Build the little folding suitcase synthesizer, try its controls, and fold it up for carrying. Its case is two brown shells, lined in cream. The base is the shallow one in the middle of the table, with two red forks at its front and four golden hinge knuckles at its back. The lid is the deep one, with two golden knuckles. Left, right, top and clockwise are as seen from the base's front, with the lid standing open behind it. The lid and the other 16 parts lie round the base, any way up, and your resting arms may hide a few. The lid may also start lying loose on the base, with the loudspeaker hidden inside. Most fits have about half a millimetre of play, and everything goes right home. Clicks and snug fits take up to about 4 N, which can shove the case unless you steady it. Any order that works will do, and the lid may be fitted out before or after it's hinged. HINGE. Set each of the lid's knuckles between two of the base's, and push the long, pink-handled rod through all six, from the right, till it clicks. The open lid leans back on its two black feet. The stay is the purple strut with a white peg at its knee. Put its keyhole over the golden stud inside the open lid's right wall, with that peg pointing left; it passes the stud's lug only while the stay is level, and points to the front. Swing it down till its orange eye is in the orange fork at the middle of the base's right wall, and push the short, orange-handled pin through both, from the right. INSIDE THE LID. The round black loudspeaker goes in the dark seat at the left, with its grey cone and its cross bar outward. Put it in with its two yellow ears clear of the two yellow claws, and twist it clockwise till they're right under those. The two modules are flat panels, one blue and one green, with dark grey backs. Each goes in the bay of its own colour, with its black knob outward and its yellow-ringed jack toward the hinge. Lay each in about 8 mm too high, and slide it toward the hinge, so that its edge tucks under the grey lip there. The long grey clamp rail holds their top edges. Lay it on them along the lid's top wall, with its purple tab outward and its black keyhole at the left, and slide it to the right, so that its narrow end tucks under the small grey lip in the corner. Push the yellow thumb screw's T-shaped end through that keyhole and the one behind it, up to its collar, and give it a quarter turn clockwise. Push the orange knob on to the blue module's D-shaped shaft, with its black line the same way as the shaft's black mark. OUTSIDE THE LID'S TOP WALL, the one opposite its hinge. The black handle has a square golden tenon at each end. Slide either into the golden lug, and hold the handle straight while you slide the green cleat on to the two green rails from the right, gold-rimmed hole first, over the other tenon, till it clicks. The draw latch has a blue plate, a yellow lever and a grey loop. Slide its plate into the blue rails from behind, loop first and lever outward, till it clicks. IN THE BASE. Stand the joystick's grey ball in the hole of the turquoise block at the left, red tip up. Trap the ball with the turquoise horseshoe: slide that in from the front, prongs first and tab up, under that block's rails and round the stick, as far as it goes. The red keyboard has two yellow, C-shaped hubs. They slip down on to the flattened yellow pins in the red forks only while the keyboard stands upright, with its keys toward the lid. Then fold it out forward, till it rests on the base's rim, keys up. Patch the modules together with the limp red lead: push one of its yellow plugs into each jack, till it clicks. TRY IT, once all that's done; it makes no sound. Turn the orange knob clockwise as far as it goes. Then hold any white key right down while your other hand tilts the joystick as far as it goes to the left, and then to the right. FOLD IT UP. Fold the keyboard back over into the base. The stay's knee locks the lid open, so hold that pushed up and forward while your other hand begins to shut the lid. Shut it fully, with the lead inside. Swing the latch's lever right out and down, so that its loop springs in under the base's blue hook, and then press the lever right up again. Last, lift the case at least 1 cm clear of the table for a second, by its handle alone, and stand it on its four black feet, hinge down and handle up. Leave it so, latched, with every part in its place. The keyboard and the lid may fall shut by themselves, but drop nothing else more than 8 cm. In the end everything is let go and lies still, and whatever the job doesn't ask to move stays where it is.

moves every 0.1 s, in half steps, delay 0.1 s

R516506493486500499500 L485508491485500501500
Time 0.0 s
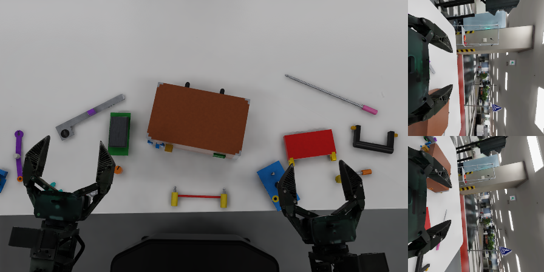C580 R555665273492505600599513507096e566640124 L443663284510504599599500490096e415643136

R529514487470500496500 L471514482469498502500
R536504485467500493500e583470494 L462506476467498504500
R536502485469500494500e591472506 L464504477467498504500
R532504484469496494500 L462508476467498504500
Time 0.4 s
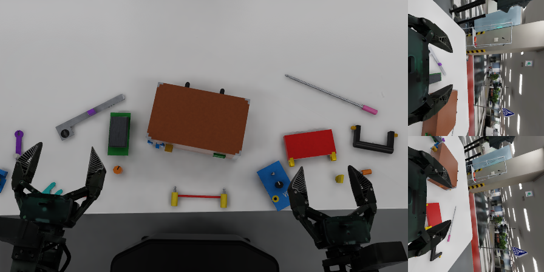C580 R561669271493527596599513503096e574637124 L437667280509525596600498491096e411641135

R536506485467498493500 L462502478469500504500
R541500488469500492500 L457504479468498506500
R540496492471498492500 L456500485468498506500
R542498492469500492500e543528570 L458498488471498504500
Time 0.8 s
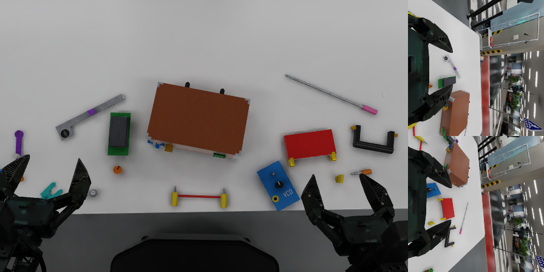C580 R567673265492554584599511502096e585638131 L430673273508554584600497492096e406641141

R546496495469500492500e542534588 L451494490470496506500e483534584
R547498497471500492500 L453498489470496506500e486536603
R551500498471502492500 L446498495470496506500
R547502497471502494500e573486594 L450500494469496502500
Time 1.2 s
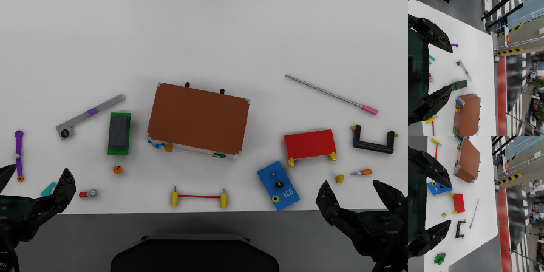C580 R574676261495574567600507500096e594641148 L423675267505574567600499494096e401645157

R549504499471500494500e615432568 L454502495469496502500
R547518487465500493500 L448512484462496505500e355388541
R542518484462500495500 L450522476460498504500e361366534
R538518485466500495500e583402553 L455526471462500507500
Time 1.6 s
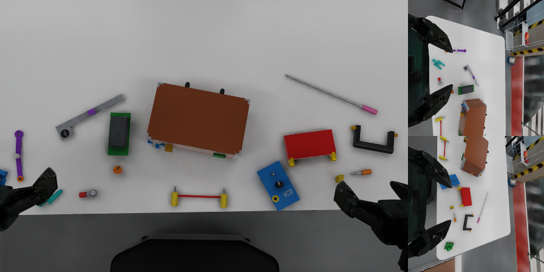C580 R582676259496586551600505498096e609632160 L416675266504585552600497497096e387637169

R535516489473500495500e562412545 L464522475469498504500
R527514487476498495500 L473514484477498504500
R518508493487500495500 L483508493487500504500e472446517
R515504497491500496500 L485506495489500502500e475448515
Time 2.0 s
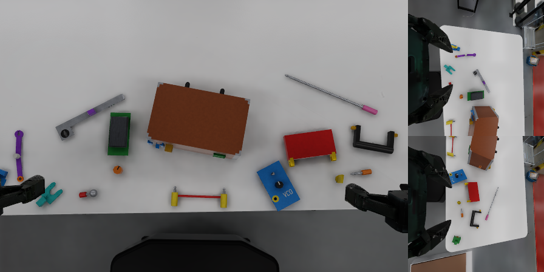C580 R587679257499594534600502498096e621617169 L410678262502594535600499498096e374620175

R509506494488500500500 L486508489487500502500
R515504495488500498500 L484508491487498502500
R515506495488500498500 L485506493489498502500
R513506494488500498500 L485506493487498502500
